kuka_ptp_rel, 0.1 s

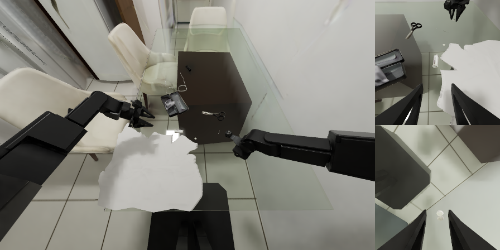R joints -41 48 92 -98 -55 -14 59, 405 -236 15, 0 -1 -100, 73 -69 1, 35. L joints 36 -38 -38 63 -2 -79 19, 527 203 122, -3 -84 -54, -100 4 0, 44. Torso joints 20. Base. Camera 220 25 609, 51 0 -86, 1 -100 0

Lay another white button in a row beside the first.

R: PTP_REL {A1 0.00, A2 0.00, A3 0.01, A4 0.16, A5 0.00, A6 0.34, A7 -0.26}
R: GRIP(34.6)
L: GRIP(44.4)
